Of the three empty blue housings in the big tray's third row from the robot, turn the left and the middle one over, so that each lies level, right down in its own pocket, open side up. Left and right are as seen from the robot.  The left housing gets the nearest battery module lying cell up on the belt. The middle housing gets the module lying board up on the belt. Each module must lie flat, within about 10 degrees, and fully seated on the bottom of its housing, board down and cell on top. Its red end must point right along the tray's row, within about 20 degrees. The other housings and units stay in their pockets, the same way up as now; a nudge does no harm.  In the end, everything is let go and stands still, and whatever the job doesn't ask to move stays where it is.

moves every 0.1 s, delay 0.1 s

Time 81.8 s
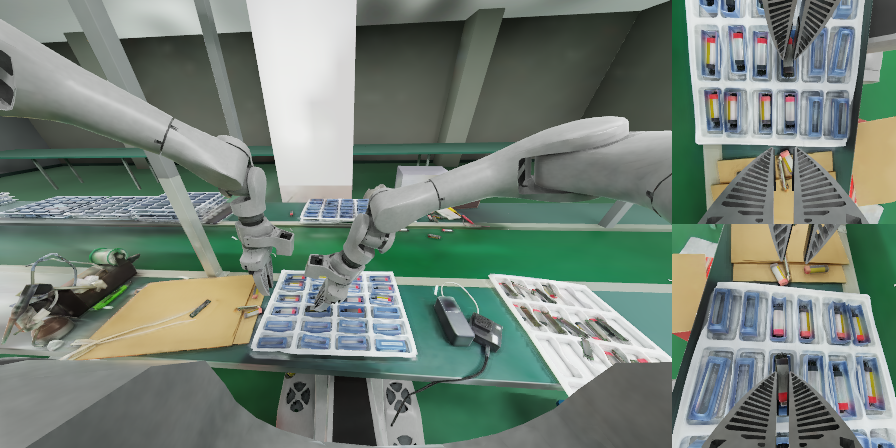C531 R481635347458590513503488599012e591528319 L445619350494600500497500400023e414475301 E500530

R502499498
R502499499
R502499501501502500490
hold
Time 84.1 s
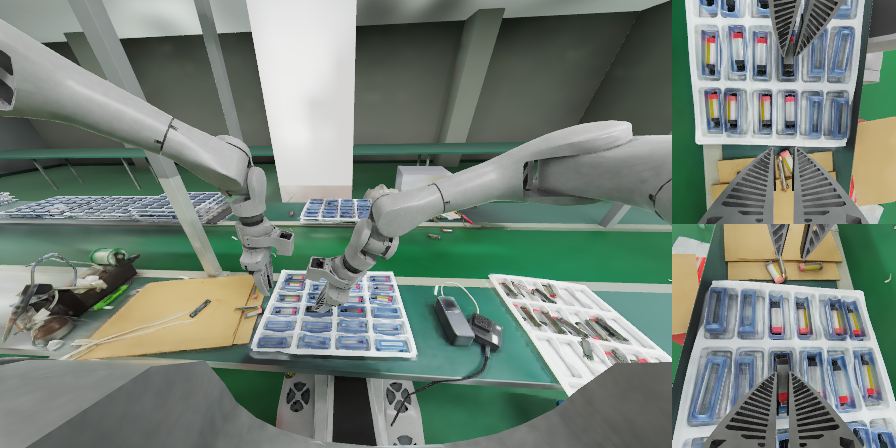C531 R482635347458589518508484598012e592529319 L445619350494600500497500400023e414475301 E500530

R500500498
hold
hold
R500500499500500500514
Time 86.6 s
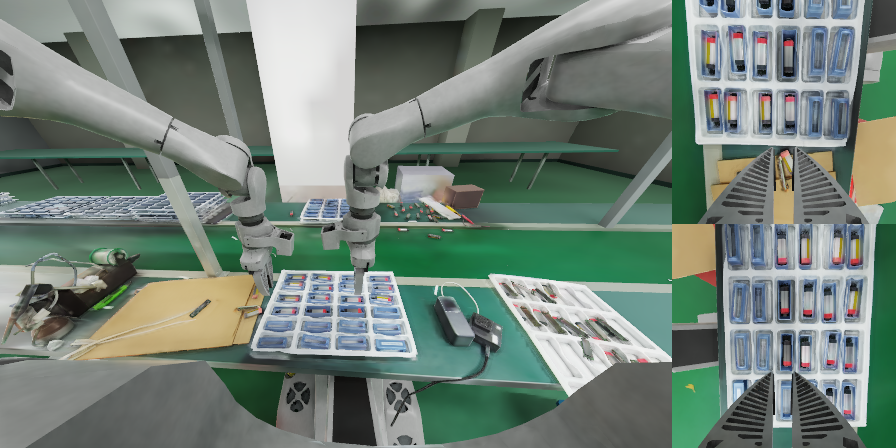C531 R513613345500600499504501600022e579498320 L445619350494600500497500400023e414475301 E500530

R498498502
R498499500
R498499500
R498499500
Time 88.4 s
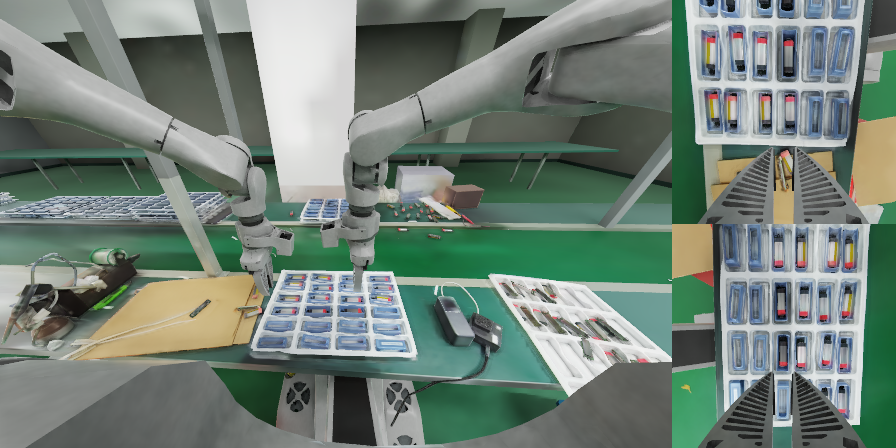C531 R513612346499600501504499600022e578497320 L445619350494600500497500400023e414475301 E500530

done
